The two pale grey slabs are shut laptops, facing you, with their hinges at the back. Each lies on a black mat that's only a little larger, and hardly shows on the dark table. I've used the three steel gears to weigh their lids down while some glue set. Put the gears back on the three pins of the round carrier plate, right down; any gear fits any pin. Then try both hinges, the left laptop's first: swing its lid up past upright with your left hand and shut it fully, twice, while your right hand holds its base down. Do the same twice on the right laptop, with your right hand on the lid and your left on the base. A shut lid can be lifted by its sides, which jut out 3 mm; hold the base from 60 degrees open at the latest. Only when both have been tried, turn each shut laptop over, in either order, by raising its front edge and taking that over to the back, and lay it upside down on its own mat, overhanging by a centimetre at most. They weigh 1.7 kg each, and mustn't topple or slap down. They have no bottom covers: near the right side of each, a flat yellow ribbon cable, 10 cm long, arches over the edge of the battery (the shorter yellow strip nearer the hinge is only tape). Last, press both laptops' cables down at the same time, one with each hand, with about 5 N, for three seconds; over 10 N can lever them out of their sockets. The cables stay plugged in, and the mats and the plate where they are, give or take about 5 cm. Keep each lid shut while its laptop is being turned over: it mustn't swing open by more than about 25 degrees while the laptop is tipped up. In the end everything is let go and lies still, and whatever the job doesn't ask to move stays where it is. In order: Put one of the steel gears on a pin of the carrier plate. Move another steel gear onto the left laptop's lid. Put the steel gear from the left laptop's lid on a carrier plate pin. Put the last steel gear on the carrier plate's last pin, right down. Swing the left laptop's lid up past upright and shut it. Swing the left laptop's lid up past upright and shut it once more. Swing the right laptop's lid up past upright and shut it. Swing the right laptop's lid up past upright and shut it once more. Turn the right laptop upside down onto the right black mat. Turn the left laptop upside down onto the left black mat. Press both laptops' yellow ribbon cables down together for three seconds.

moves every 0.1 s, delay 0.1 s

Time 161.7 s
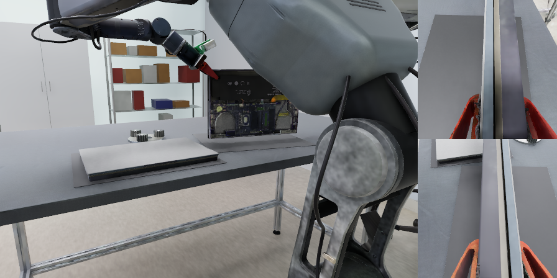C513 R582501515421556476472502596022 L507504494576562520527498404022

R504494490496501500490 L502491490497499498490
R504495489495502500490 L502493489496499497490
R505497488493502500490 L503494488495499497490
R506498488492501500490 L504495486494498497490
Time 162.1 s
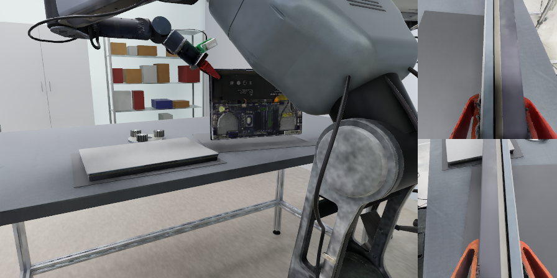C513 R583501511422556472472508596022 L509503489577562517528491404022

R506498487492501499490 L504495485493498496490
R505498487493501499490 L504496486494498496490
R505497488493501500490 L503495488495498497490
R504499492495502500490 L502497492496499497490
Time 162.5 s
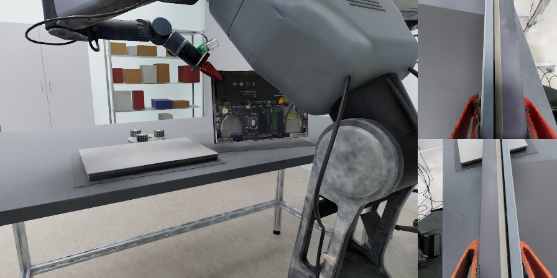C513 R585502506424555466471517594022 L510504483578561512529482406022

R503502496497502501490 L501499497498499498490
R502506498 L500504500
R502509499 L500507501
R502510499 L500509500
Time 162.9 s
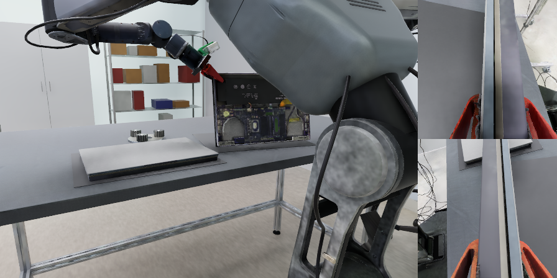C513 R585505505424555465471519594022 L511507482579561511529480406022

R502509500 L500508501
R501507500 L499506501
R505508503498502500514 L498507502499499498514
R509511505497501499508 L498510503498499498508
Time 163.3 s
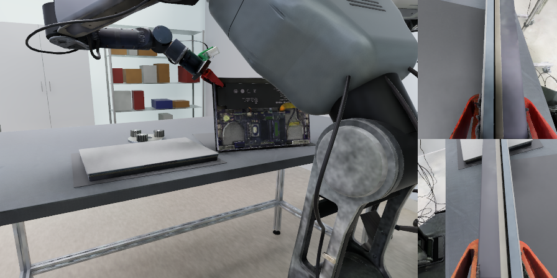C513 R585508505423553465471520594023 L511510482579560511529480406023

R511513506496501498500 L497513503496499498500
R508510504496500499500 L497512502497500499500
R503511503495500499512 L498513502496500499512
R500513503494500499512 L499514504495500499512
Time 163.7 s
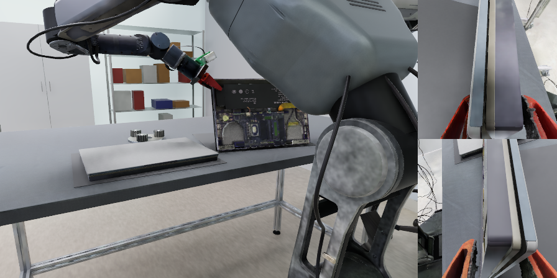C513 R589512508423554465473523593032 L510514484581558511529477407033

R497514503494499499508 L500515505495501499507
R496515503494499499500 L501515504495501499500
R496515501494499499500 L501515503494501498500
R497515501494499499500 L502515502494501498500
